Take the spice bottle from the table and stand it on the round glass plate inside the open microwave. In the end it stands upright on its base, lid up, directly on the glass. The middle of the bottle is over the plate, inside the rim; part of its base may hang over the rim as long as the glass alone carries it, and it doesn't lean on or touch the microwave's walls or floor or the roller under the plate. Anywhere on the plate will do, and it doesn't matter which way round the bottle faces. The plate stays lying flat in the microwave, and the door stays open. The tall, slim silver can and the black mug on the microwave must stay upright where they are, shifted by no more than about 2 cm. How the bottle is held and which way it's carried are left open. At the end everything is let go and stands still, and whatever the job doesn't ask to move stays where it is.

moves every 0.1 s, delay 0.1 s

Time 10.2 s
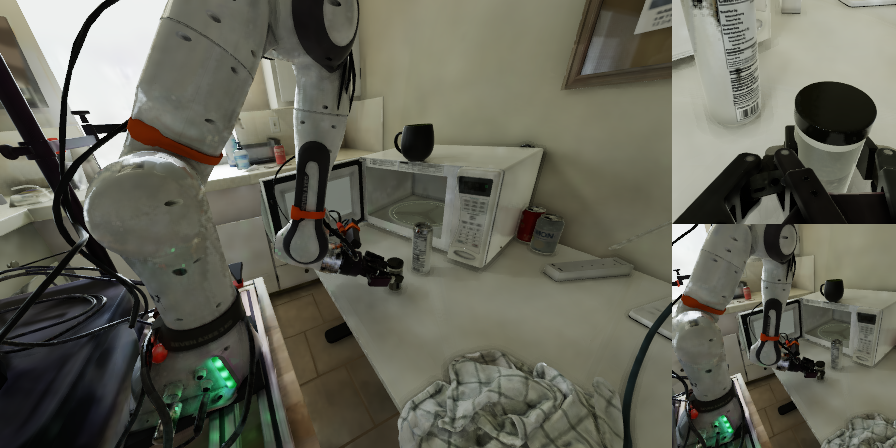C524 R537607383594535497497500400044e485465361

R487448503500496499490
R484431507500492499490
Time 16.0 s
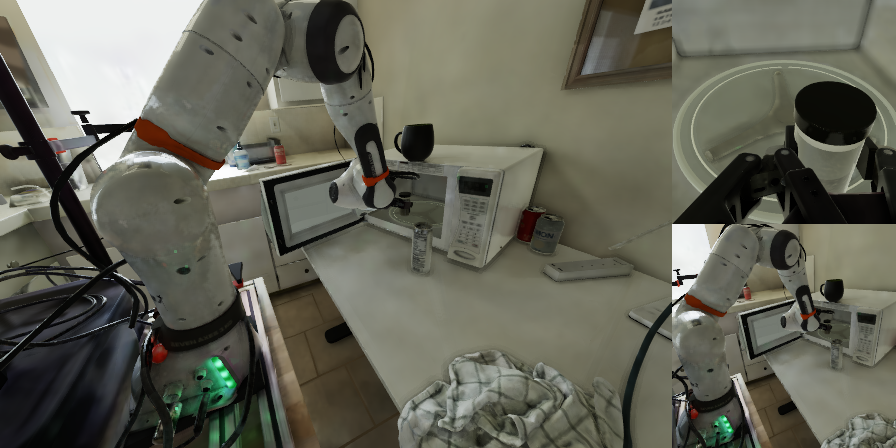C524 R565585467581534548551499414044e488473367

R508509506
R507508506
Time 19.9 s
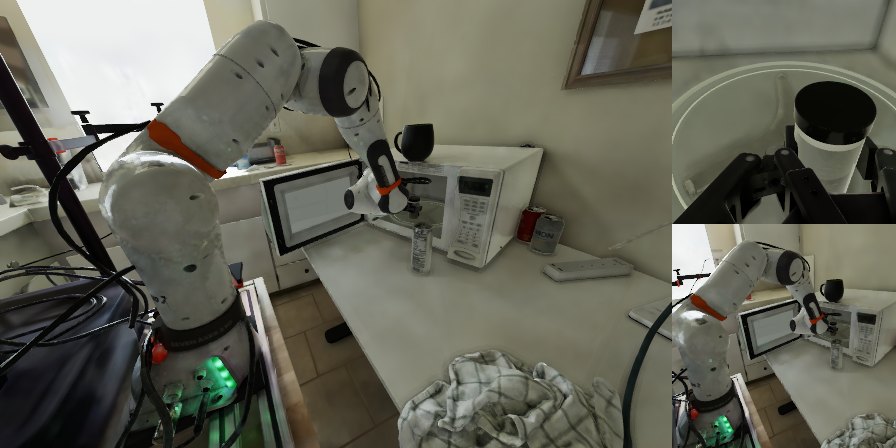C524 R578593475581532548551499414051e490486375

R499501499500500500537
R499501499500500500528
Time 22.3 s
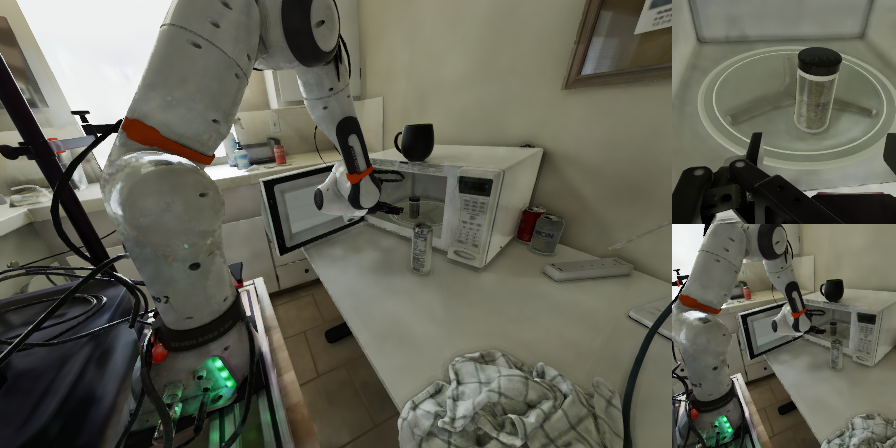C524 R552585462580533550553500415088e477466370

R497490490
R499497495
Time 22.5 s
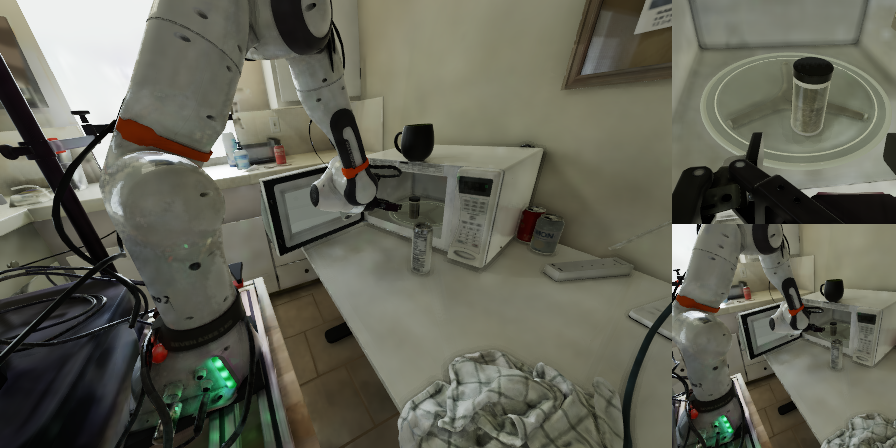C524 R550582459581532549552500415088e475462368

hold
R500501503
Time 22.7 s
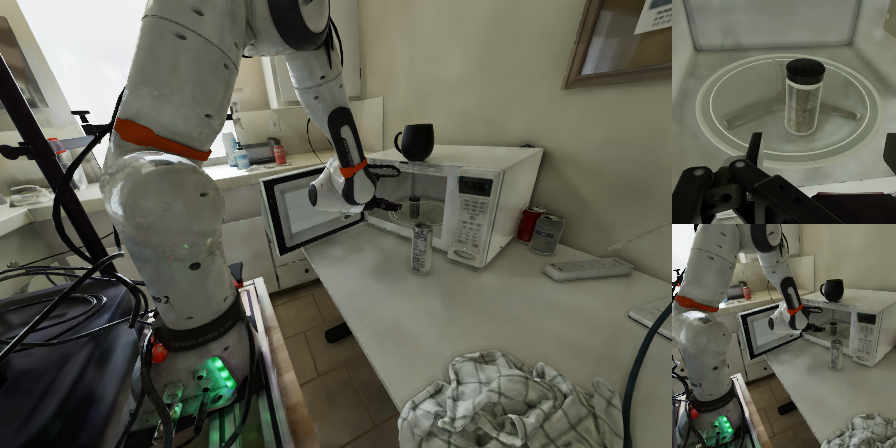C524 R550582458581532548551500414088e474461367

R500500504
R500500504
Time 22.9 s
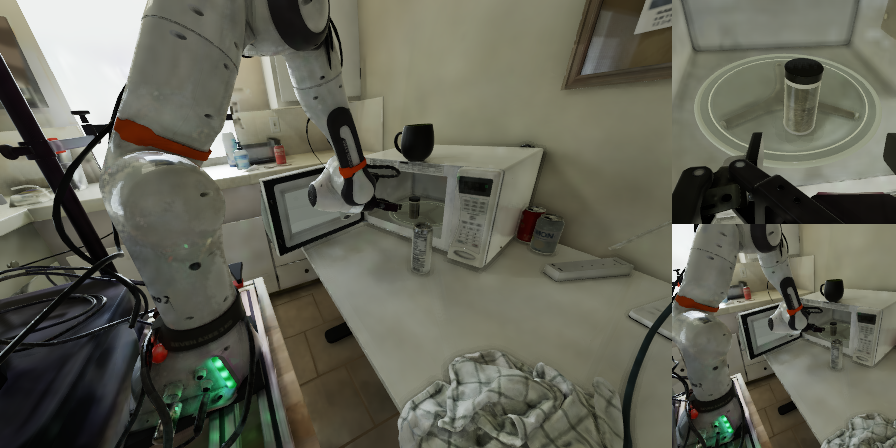C524 R550581458582532548551500414088e474461367

R501501504
R501501504
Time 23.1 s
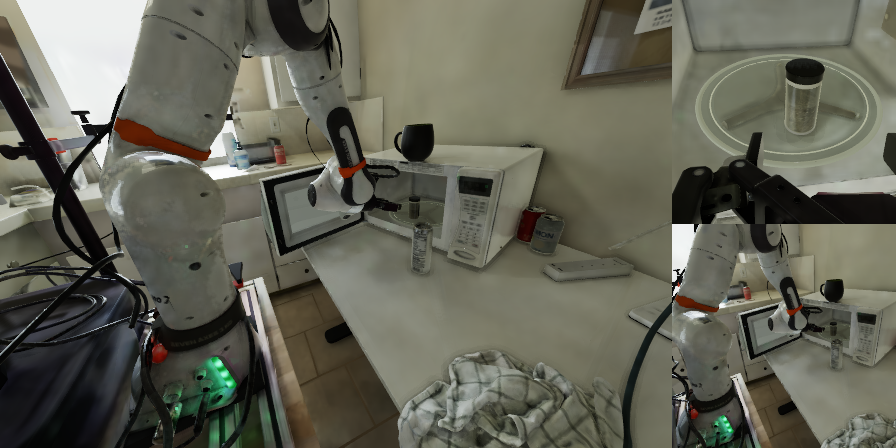C524 R549581458581532548551500414088e474461367

R502501503
R502501503
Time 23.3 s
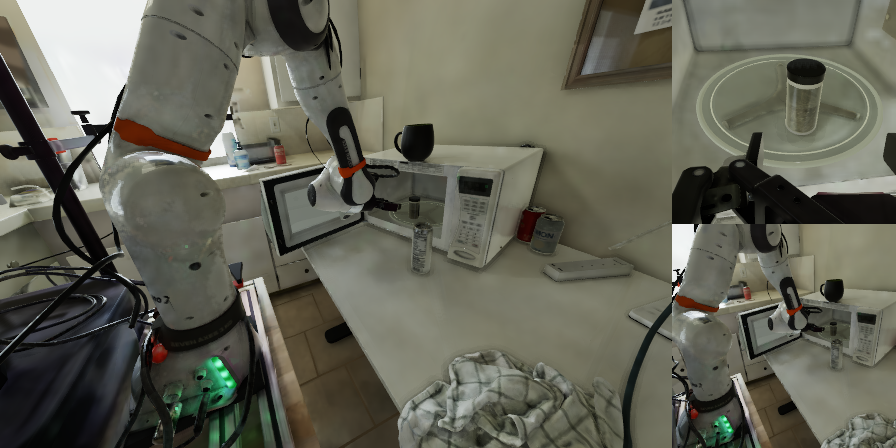C524 R549581458581532548551499414088e474461367

R502502502
R502502501
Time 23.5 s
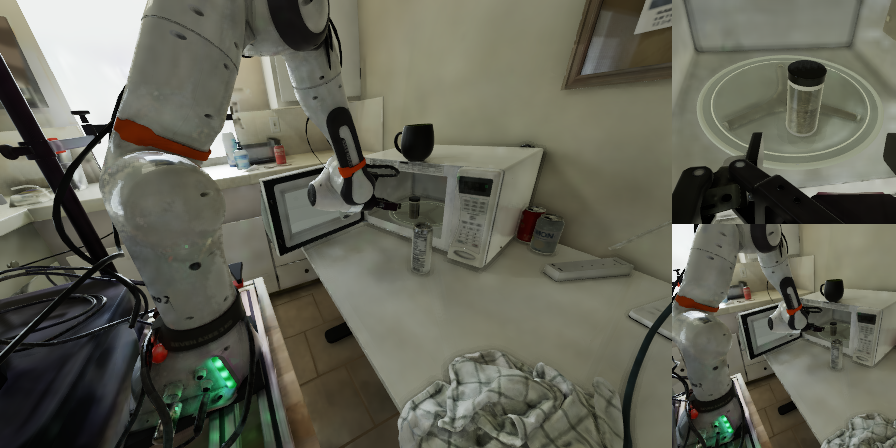C524 R549581459582532548551499414088e474461367

R501503501
R501503500
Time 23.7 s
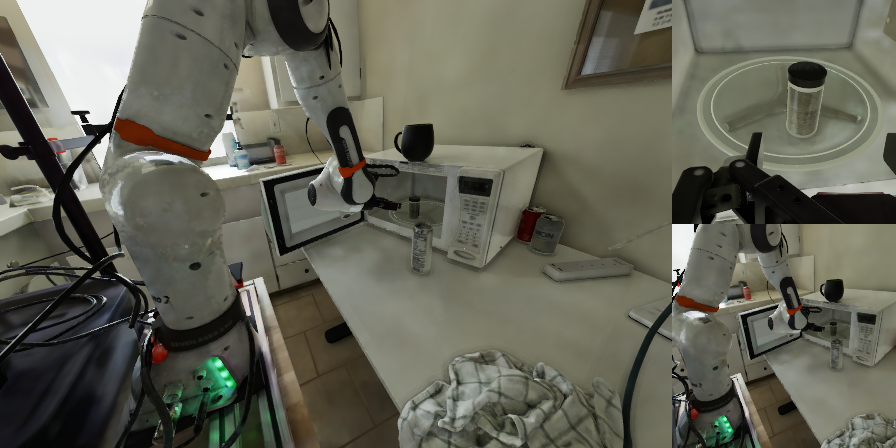C524 R550581459582532548551499414088e474462367

R501503500
R501503500
hold
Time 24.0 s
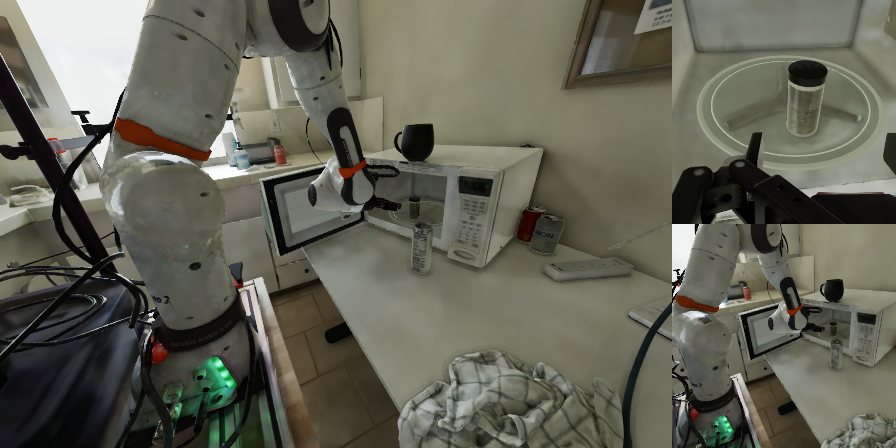C524 R550581459582532548551499414088e474462368

hold
hold
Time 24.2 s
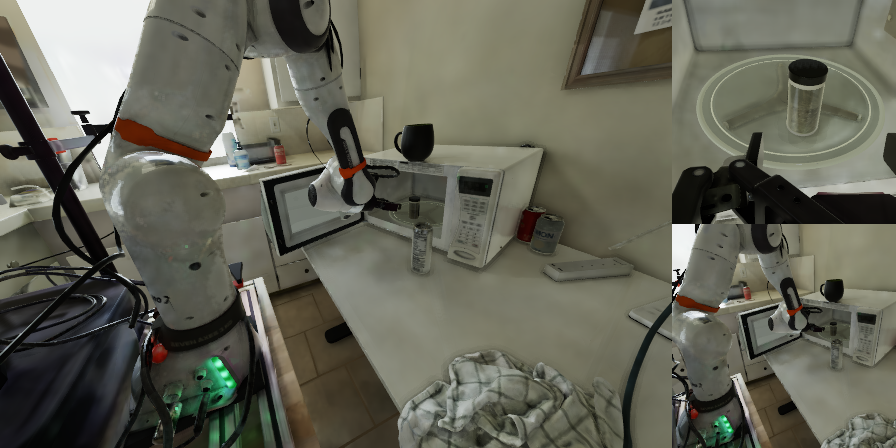C524 R550582459582532548551499414088e475462368

hold
hold
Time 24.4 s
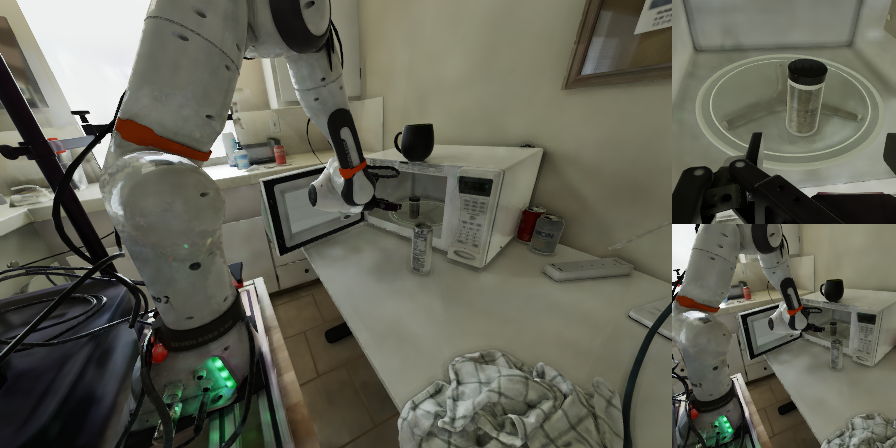C524 R550582459582532548551499414088e475462368

hold
hold
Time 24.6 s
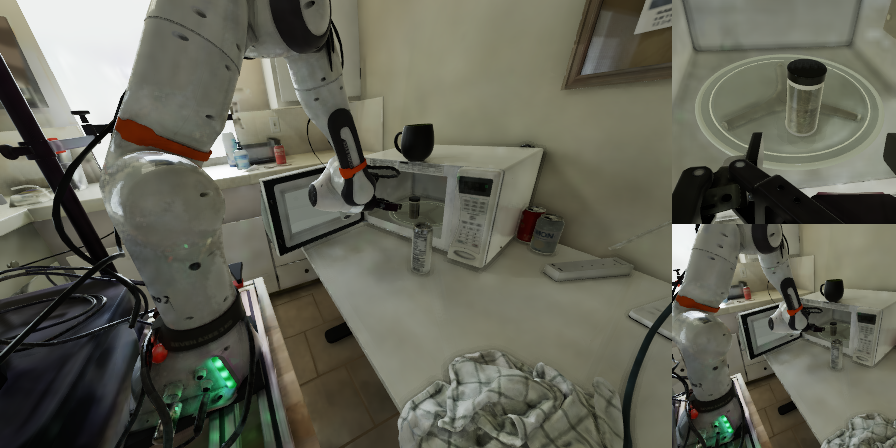C524 R550582459582532548551499414088e475462368

hold
hold
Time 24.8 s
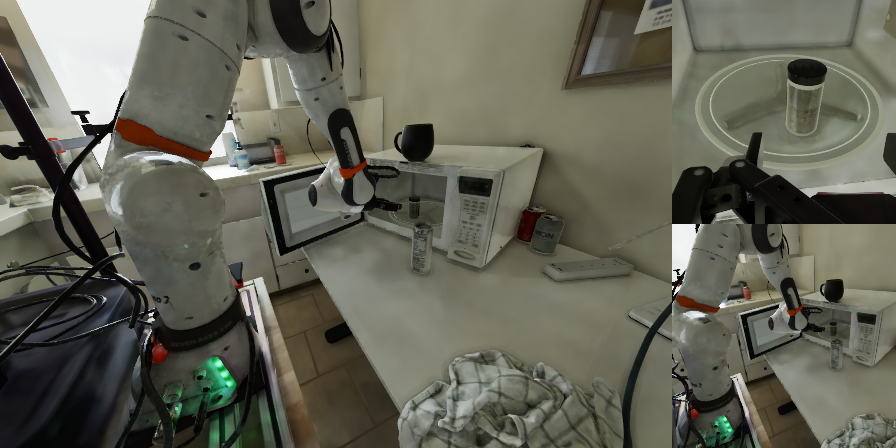C524 R550582459582532548551499414088e475462368

hold
hold
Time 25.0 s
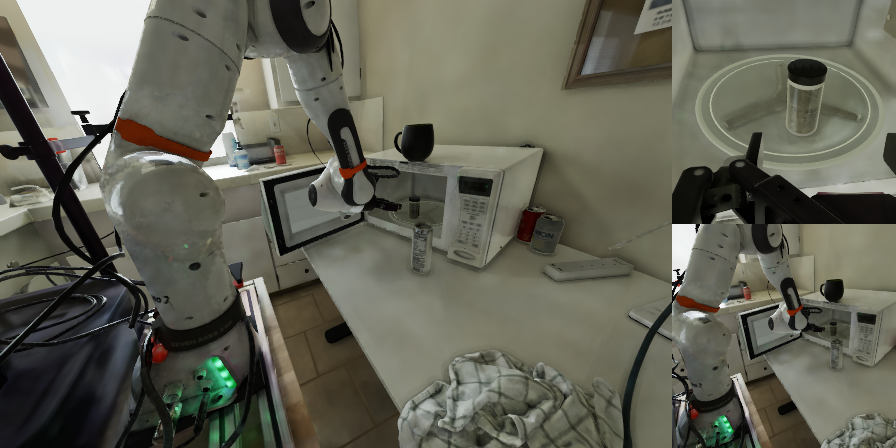C524 R550582459582532548551499414088e475462368

hold
hold
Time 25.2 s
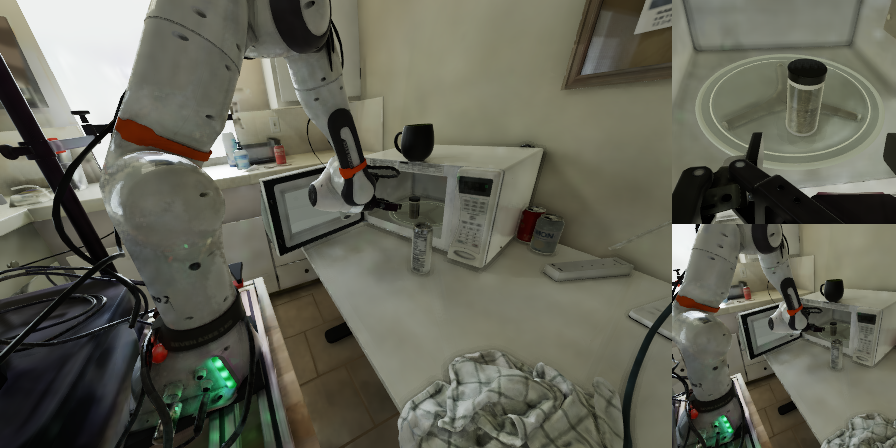C524 R550582459582532548551499414088e475462368

hold
hold
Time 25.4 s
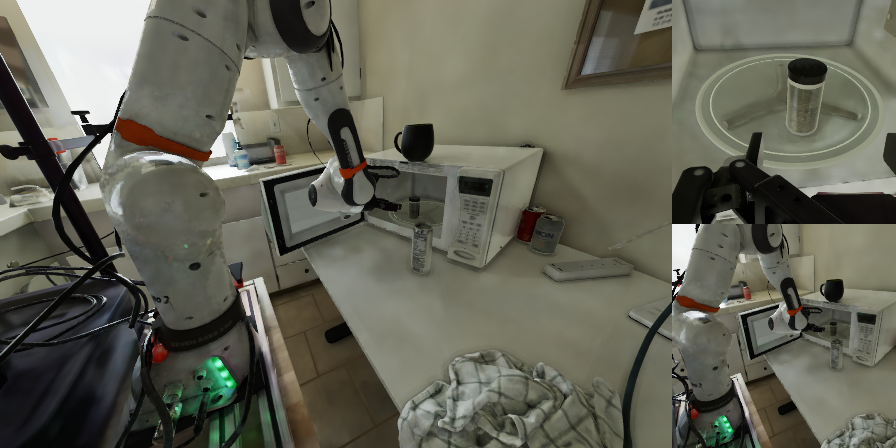C524 R550582459582532548551499414088e475462368

done
